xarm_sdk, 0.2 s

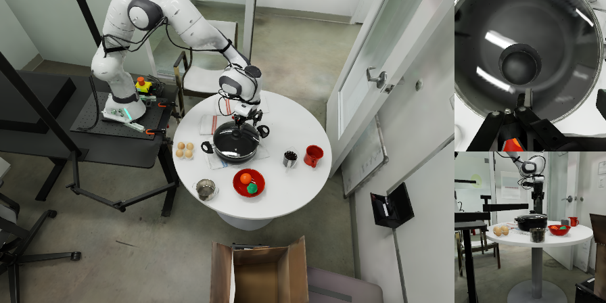R 629 -98 205, -1 3 -100, 94 33 1, 65. Camera 607 -929 1171, -5 57 -82, 99 10 1
arm.set_servo_cartesian([628.8, -97.7, 205.1, 179.7, -1.9, 109.4])
arm.set_gripper_position(654)

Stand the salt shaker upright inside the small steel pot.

arm.set_servo_cartesian([619.5, -66.1, 210.4, 180.3, 0.0, 109.3])
arm.set_gripper_position(649)
